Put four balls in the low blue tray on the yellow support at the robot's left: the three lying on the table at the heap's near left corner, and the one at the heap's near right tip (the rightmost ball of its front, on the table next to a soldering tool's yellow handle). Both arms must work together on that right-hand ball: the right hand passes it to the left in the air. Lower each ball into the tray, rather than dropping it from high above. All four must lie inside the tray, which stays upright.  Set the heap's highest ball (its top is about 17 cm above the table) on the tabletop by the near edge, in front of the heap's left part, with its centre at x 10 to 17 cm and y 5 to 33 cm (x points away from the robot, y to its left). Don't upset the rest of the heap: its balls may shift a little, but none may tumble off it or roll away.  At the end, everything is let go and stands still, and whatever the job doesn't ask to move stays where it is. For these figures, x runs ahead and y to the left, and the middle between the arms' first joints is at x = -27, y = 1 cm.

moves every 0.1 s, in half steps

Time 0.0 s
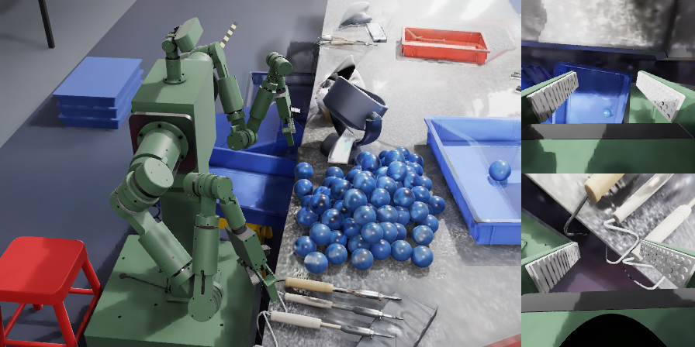C534 R503779513530595495552479417086e464762489 L531791730522597499489502401087e486769701

Le500500500
L503504501e499502505
L503510501497502499500e497506511
L502514503496502500500e496508516
L505516504494502501500e496510521
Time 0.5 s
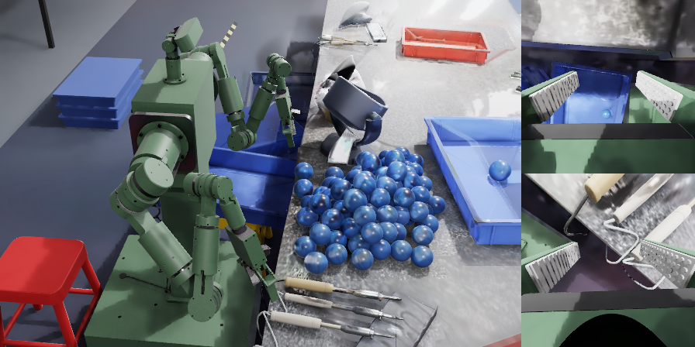C534 R503779513530595495552479417086e464762489 L531794730522597496488499401086e485771704

L504520502494502501500e493512525
L502522503494502501500e490516527
L502524503491502501500e490516531
L502524503489502502500e489516536
L500524504488502502500e488516539
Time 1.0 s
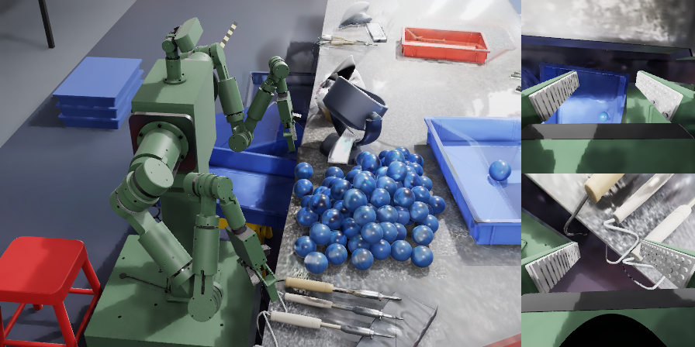C534 R503779513530595495552479417086e464762489 L532800731521597487486490401086e482775712

L498522504487502501500e486518540
L496520500487502501500e483518542
L494518501487502501500e482516545
L491514501485502502500e480514546
L488510500484502500500e481514548
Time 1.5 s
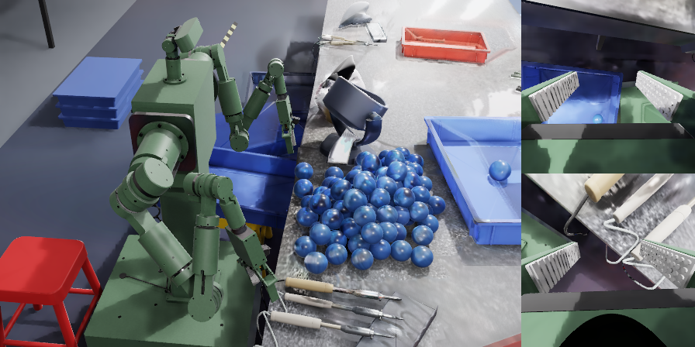C534 R503779513530595495552479417086e464762489 L531804730520594473484476404086e477779724

L487506498484502500500e478512547
L486502496482502501500e478510547
L485498497482502501500e478508547
L482494497485502502500e480506546
L482488497485502502500e479504544
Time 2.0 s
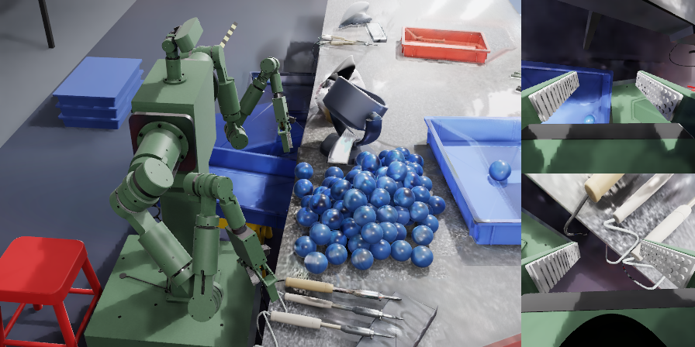C534 R503779513530595495552479417086e464762489 L527803728519589458482461410086e472782736

L481484495484502500500e478504542
L479482496486502499500e479502540
L479482496487502501500e480500537
L481480495487502501500e483498535
L480478493489502502500e484498532
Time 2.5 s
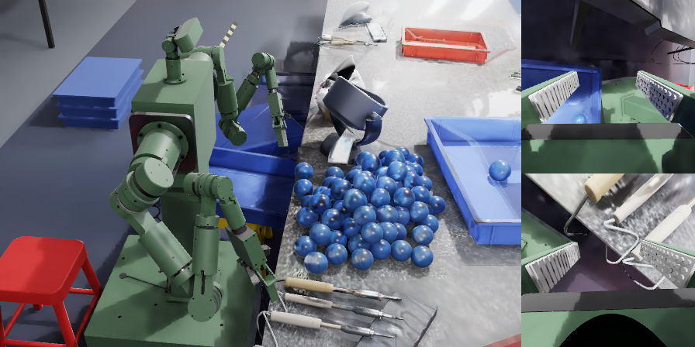C534 R503779513530595495552479417086e464762489 L522798726517582445480448417086e466782746

L481480495491502501500e486498529
L482482497491504501500e486498524
L484482496491502501500e490498522
L489486497494502501500e491498517
L492490498e495498512
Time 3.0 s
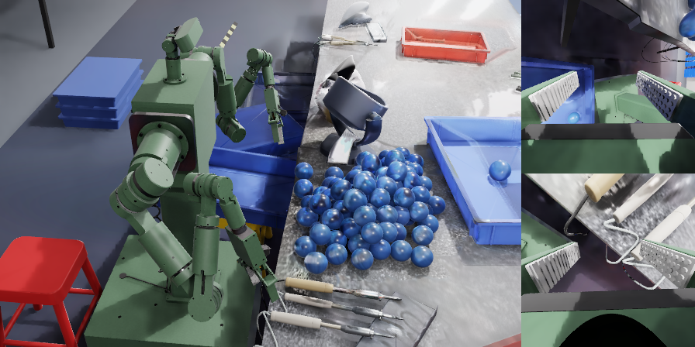C534 R503779513530595495552479417086e464762489 L518793725515578439479443421086e464781752

L495494499e497500506
Le496500500
hold
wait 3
L506490490499506503500
L510482478500510507500
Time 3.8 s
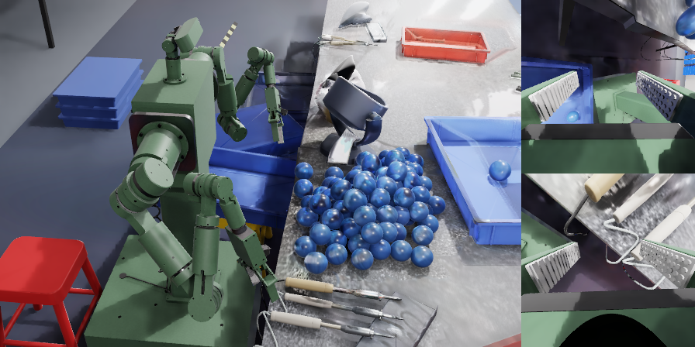C534 R503779513530595495552479417086e464762489 L518792723512578439478442422086e468779753

L522462453504520511500
L528448433506530515500e605452530
L535440413507536508500e610442520
L536440401508538502500
L537444391511536491500
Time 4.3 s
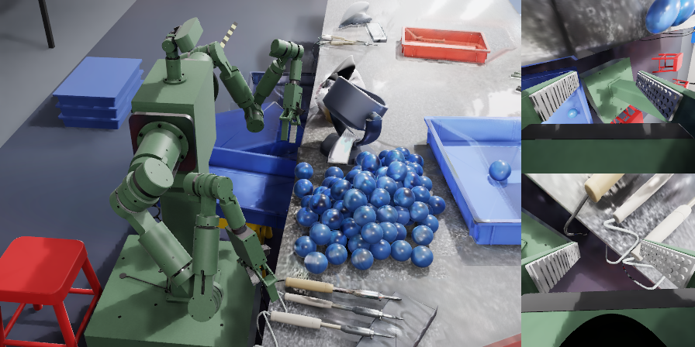C534 R503779513530595495552479417086e464762489 L524779704489581443463443426086e491769755

L535448388512536481500
L530456384515536470500
L530464384517534461500
L522474398518528460500
L516480410517524461500
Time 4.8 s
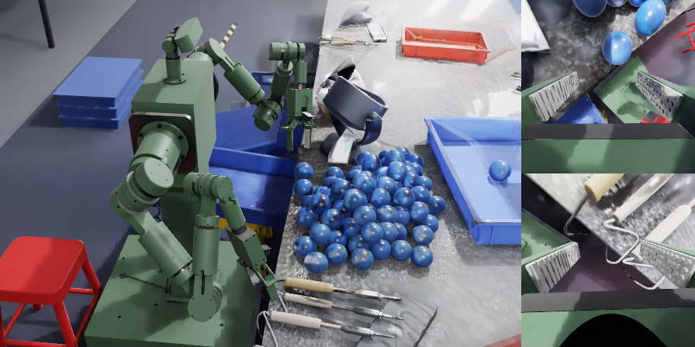C534 R503779513530595495552479417086e464762489 L533769672502592460427474437086e511755737

L511488438514518471500
L506494462510510481500
L502496483504504491500
L500498496
hold
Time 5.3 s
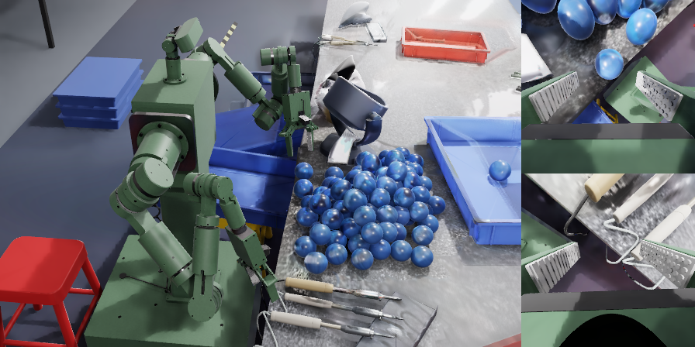C534 R503779513530595495552479417086e464762489 L534768665510593465421486441086e515751731

hold
hold
L502510492
L504520484
L507538475
L509552467
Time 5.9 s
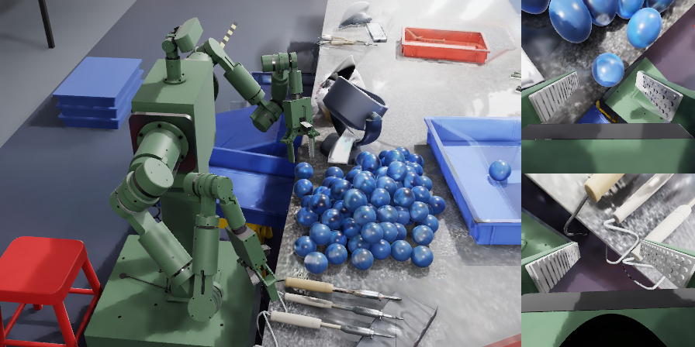C534 R503779513530595495552479417086e464762489 L536772662510593465421486441086e513753731

L505548476
L503538485
L503528489
L500520493
L501510497
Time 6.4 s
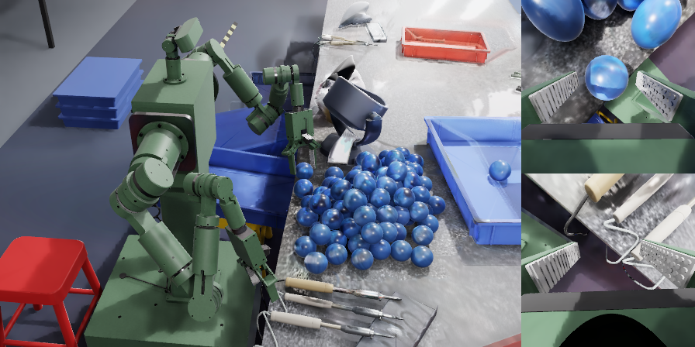C534 R503779513530595495552479417086e464762489 L537781657510593465421486441086e510757731

hold
hold
hold
L500502500500500500494
L499504498500500500494
L499504498500500500494
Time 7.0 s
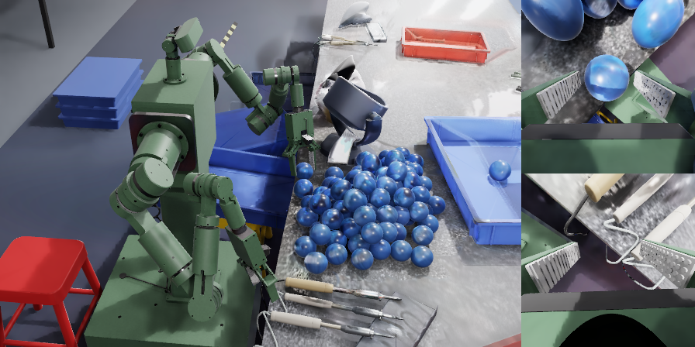C534 R503779513530595495552479417086e464762489 L537782657510593465421486441080e510758731

L502504499500500500487
L501498502500500500487
L499492503500500500487
L498482508500500500487
L495474512500500500487
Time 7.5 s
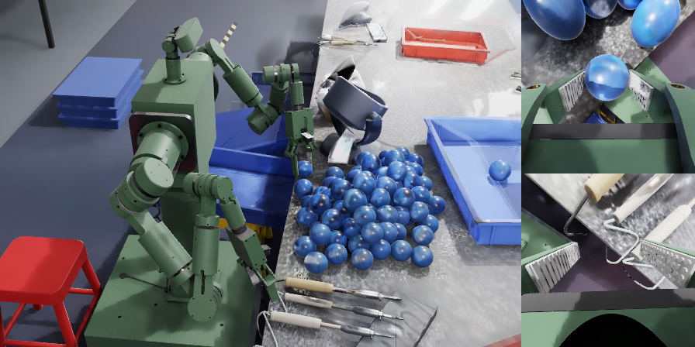C534 R503779513530595495552479417086e464762489 L536780658510593465421486441061e511757731

L485458527501502502487
L474446543503504505487
L452464565506510510487
L433484580510514513494
L425516587513514518494
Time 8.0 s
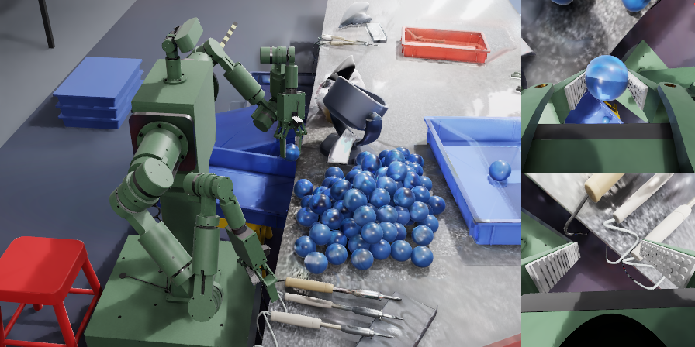C534 R503779513530595495552479417086e464762489 L523772675498596471417482447056e512754734

L422542589514514520494
L429564589518510524504
L438578589522506527500e466526586
L452592585524500526500e465520592
L466602586530496524500
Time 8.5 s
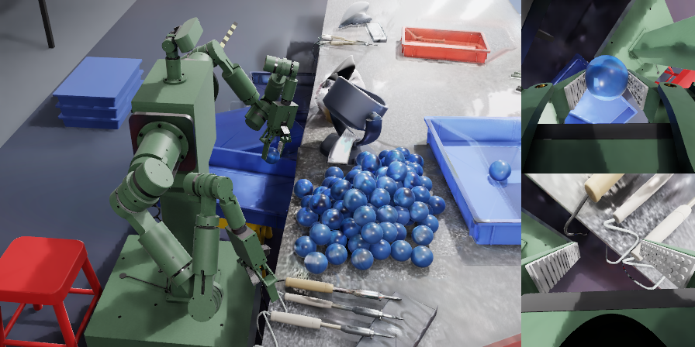C534 R503779513530595495552479417086e464762489 L507792698475596491419474447056e503761750

L474606579531494522500
L479608576531492517500
L483608579527494507500
L484608581525496499500e449516557
L482608582521498493500
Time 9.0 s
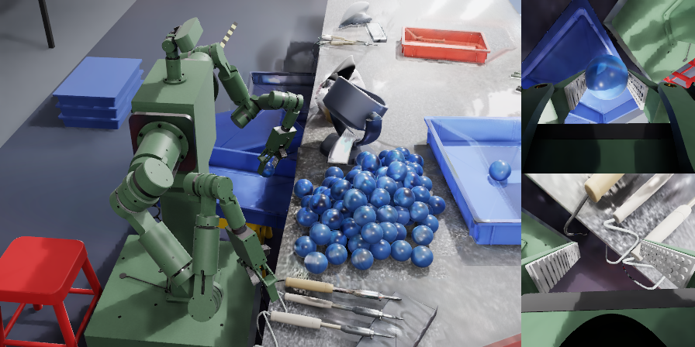C534 R503779513530595495552479417086e464762489 L503819717467594512424481438056e492767761

L485606582520500486500
L485610575515502487500
L485616566511502487500
L483622556510502490500
L482624545508502493500e440518511
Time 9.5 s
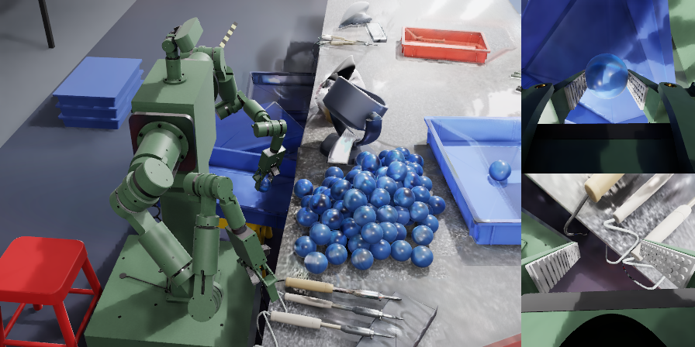C534 R503779513530595495552479417086e464762489 L501853736481595524422500437056e475769775

L485610534505500497500e449522499
L485598522503500498500
L490574515
L490552510
L497534506
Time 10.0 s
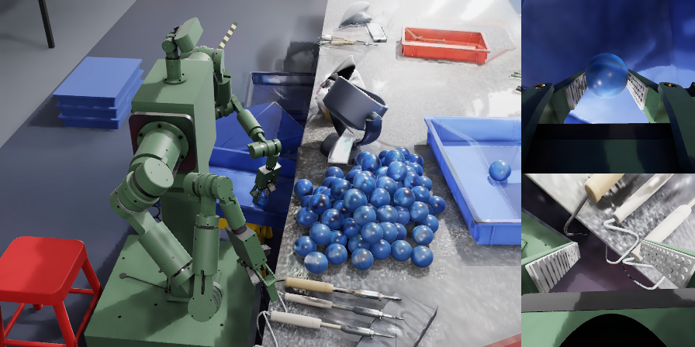C534 R503779513530595495552479417086e464762489 L498874741482595526422503437056e468773774

L498524504
L498512501e488508491
Le489506493
hold
hold
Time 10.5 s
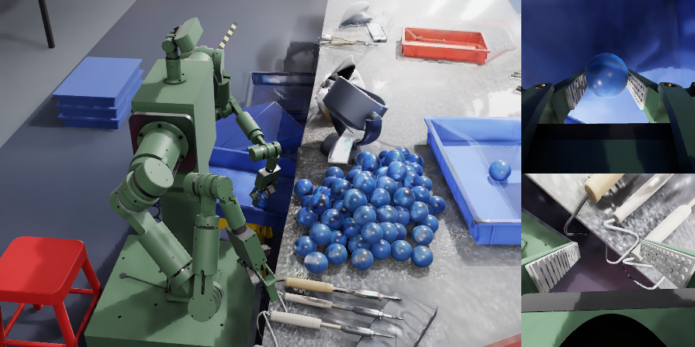C534 R503779513530595495552479417086e464762489 L498876741482595526422503438056e466774773

hold
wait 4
L500496500500500500529
L500492500500500500529
L501480497500500500522
L502472496500500500506
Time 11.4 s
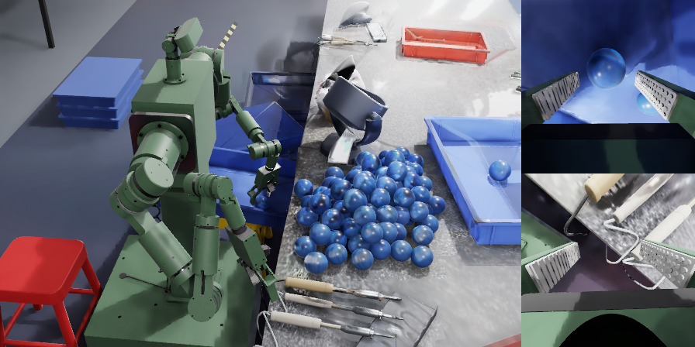C534 R503779513530595495552479417086e464762489 L498873741482595526422503438084e467774774

L507448492
L508424486498500501500
L511398475498500504500
L513380467496498505500
L515378454492498507500e538504466
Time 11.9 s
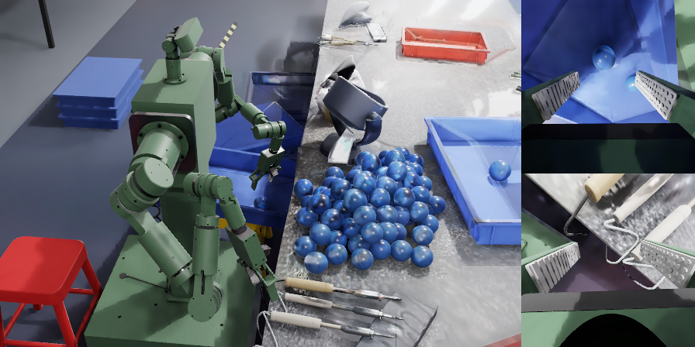C534 R503779513530595495552479417086e464762489 L499851736479594525422499437084e472772773

L516378447490500510500e547508450
L515384434486498512500
L515390422484498516500
L517394417479500512500
L519394416478502506500
